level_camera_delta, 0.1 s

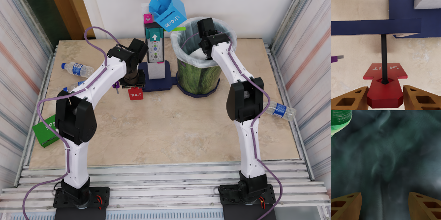R 196 814 762, 20 77 60, -57 -41 71, 46. L -133 819 582, -3 96 28, 100 0 10, 30. Camera 967, 0 87 49, 100 1 0

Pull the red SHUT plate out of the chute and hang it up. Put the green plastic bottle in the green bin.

R500500500500500500501 L498500511502500500493
